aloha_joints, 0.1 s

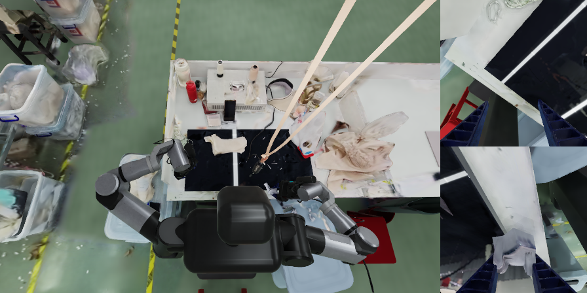R joints 18 -75 7 -123 -80 53 35, 204 -285 20, 10 33 -94, -96 28 0, 39. L joints -76 78 -59 -125 96 87 -22, 290 200 182, 0 0 -100, 70 -72 -1, 68. Camera 65 49 1215, 34 -2 -94, -1 -100 1
[-1.318, 1.353, -1.031, -2.180, 1.668, 1.527, -0.385, 0.65, 0.319, -1.309, 0.125, -2.154, -1.399, 0.925, 0.614, 0.38]

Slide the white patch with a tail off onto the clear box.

[-1.318, 1.353, -1.031, -2.180, 1.668, 1.527, -0.385, 0.66, 0.393, -1.349, 0.054, -2.050, -1.557, 0.921, 0.376, 0.32]
